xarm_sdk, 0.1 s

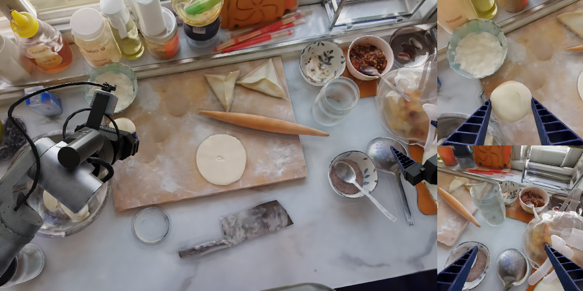R 337 -431 176, 76 28 -59, 36 -93 1, 103. L 475 179 121, 49 -23 -84, -42 -91 0, 58. Camera 201 8 1013, 22 -4 -97, -18 -98 0
right.set_servo_cartesian([337.5, -430.6, 176.3, 178.9, -53.9, 21.8])
right.set_gripper_position(850)
left.set_servo_cartesian([474.8, 179.0, 121.1, -179.9, -33.0, -25.0])
left.set_gripper_position(480)

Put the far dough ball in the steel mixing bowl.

left.set_servo_cartesian([455.1, 206.9, 120.6, -179.9, -33.2, -25.2])
left.set_gripper_position(470)
